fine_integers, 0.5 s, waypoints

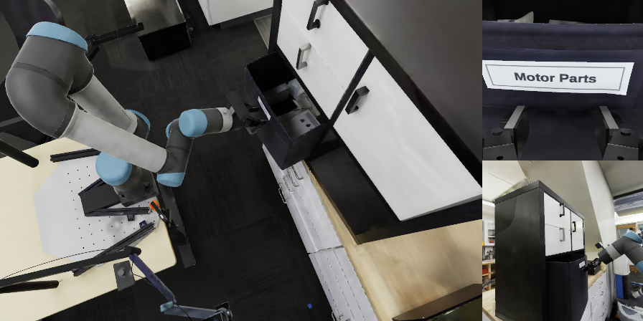R 519 -24 276, 81 9 -57, 11 -99 0, 45. Camera 275 -468 1231, 12 31 -94, 93 -38 -1
51892,-2380,27639,-27415,-1500,-14249,4485

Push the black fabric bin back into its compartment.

58044,-1668,27614,-27408,-1528,-14289,4463
